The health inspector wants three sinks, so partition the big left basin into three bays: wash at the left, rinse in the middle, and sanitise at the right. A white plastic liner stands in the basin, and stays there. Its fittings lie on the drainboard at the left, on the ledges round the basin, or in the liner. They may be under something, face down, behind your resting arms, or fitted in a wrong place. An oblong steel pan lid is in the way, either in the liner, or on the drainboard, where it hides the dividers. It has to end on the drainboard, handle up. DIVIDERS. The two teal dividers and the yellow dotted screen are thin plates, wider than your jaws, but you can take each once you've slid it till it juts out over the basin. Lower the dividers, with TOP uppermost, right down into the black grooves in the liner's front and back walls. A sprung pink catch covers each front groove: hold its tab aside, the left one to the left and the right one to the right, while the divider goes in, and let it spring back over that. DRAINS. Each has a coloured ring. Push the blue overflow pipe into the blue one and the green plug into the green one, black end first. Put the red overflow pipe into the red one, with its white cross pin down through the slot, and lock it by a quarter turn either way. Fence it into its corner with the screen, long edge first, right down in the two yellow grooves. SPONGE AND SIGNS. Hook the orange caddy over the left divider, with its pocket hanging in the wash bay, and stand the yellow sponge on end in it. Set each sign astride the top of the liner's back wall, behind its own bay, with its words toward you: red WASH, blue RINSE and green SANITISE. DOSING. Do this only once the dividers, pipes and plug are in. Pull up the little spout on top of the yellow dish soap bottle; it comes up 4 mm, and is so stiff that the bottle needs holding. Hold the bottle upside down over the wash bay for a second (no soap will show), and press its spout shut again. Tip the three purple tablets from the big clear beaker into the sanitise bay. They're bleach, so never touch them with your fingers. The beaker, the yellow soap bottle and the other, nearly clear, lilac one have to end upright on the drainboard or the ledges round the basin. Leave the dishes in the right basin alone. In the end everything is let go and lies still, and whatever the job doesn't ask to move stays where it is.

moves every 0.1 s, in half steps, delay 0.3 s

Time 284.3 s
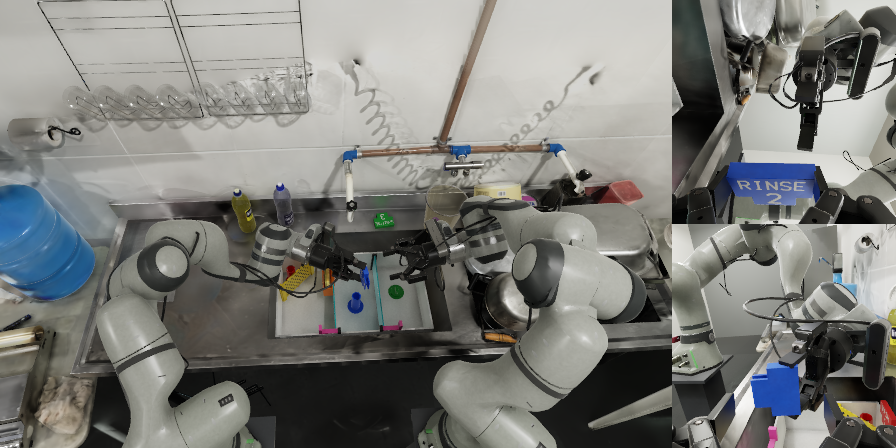C556 R537762392403517483485512598080e605658327 L522772388591506460509400504072e399689348

R557500517480522478500 L472534475504500540490
R556496515481524480500 L475530476504502540490
R556500515480524483500 L475532478503502538490
R559502516479524481500 L473536477503502538490
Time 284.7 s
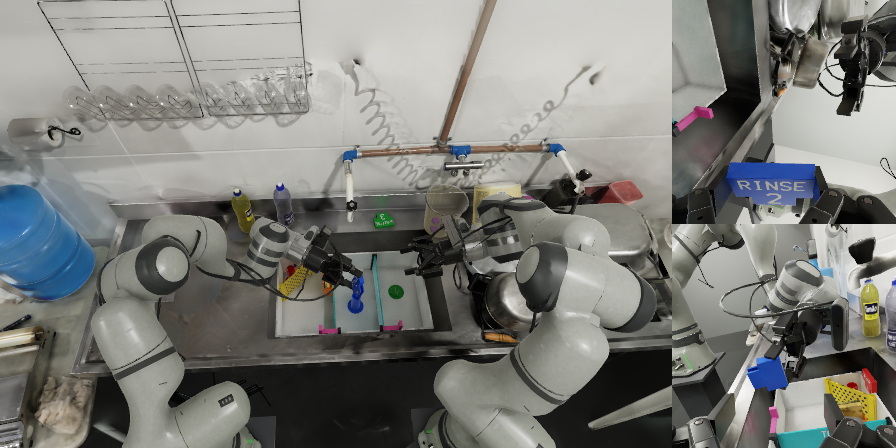C556 R548761395403524491497523597080e604656323 L518777385588525459528404502072e403679344

R559500516479522481500 L471536478501502539490
R556498513479522481500 L471532478501502539490
R558500514479522481500 L472532479503502538490
R560502514479522481500 L471534478503502538490
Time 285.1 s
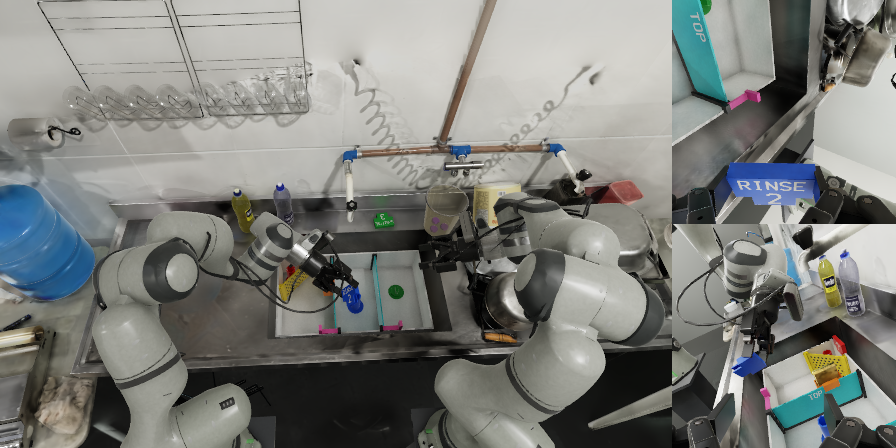C556 R563761400408539505521538590080e600650316 L511784379574552459557418499072e412667336

R559500516479522481500 L471534478504502540490
R559500516479522481500 L472534479504502540490
R559500516479522481500 L472534481504500540490
R559500516479522481500 L472532481505500537490
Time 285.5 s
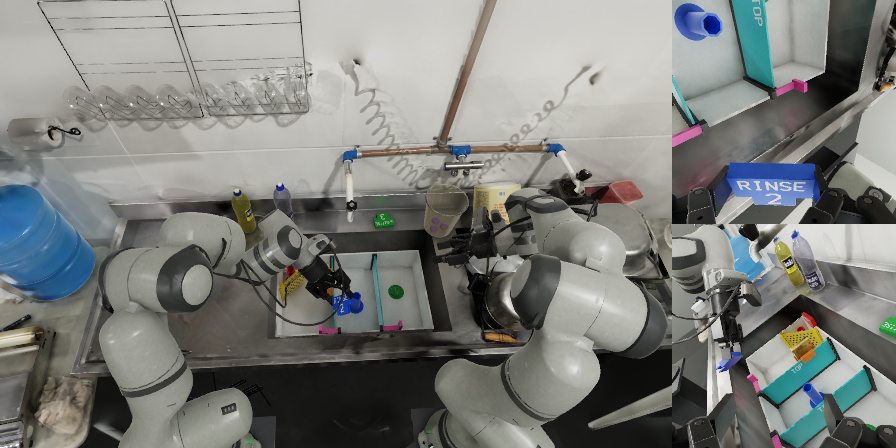C556 R574762403415552512539546580080e596648312 L506790375559570459576435497072e420661331

R559502516479522481500 L477530488507500538490
R561500515477522482500 L483528492510498539490
R561500515476522480500 L491524499514498538490
R560500518478522479500 L494524502517498534490
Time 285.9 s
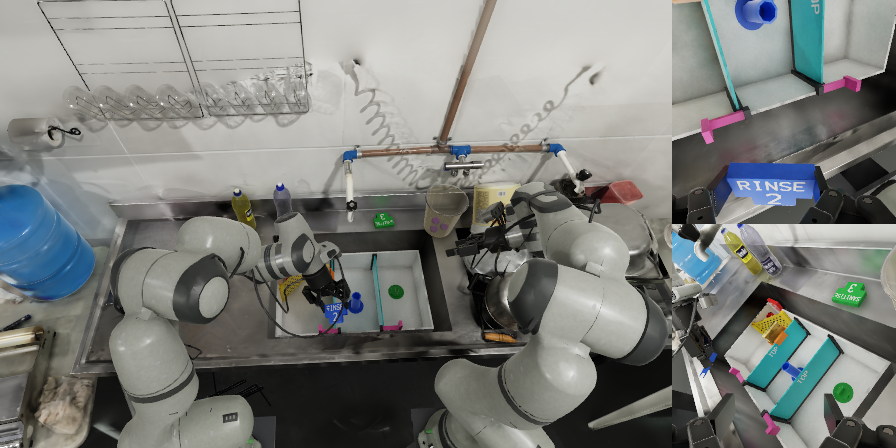C556 R587762406426565517559550563080e594646309 L500797371536584461591459495072e428657327

R533500510488512488500 L500520511520496533490
R507500501 L506518515522496532490
L515514520526496530490
L517510525528496530490
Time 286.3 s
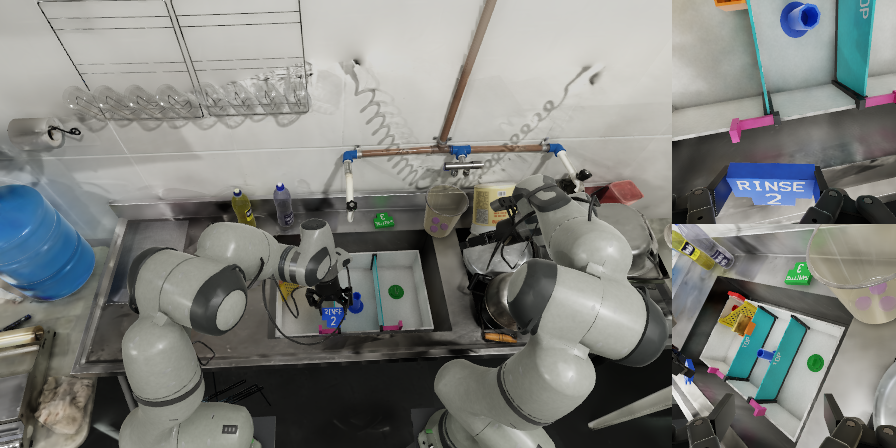C556 R599762410439577517574549545080e594646309 L498802370513595470599485494072e437656324

L521510530529496527490
L524510531529494527490
L526510535529494527490
L525508537531496526490
